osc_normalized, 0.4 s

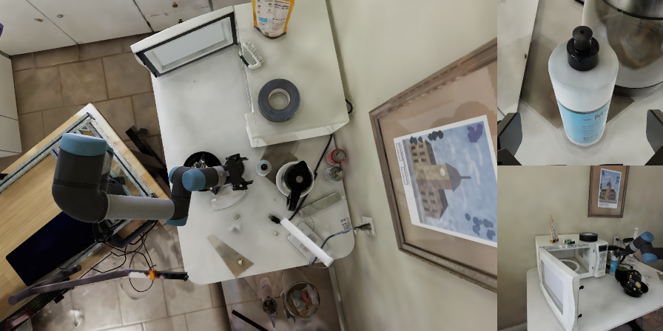R 643 -42 192, 71 0 -71, 0 -100 0, 85. Camera 629 -106 1525, 1 6 -100, 97 -22 0

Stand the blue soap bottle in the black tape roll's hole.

[0.148, -0.002, -0.129, 0.000, 0.000, 0.000, -1.00]
